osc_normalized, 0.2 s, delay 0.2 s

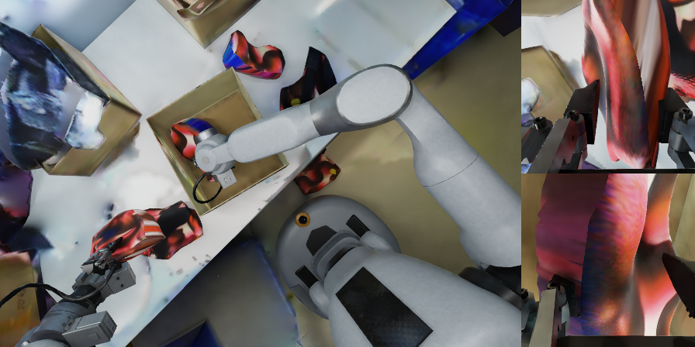R 584 80 66, 27 16 -95, 25 94 23, 62. L 513 364 303, 36 -27 -89, -76 47 -45, 36. Camera 372 -6 926, 5 -1 -100, -69 -72 -3

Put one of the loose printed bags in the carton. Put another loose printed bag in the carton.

[0.006, 0.005, -0.007, 0.006, 0.009, -0.001, -0.60, 0.000, 0.000, 0.000, 0.000, 0.000, 0.000, 1.00]
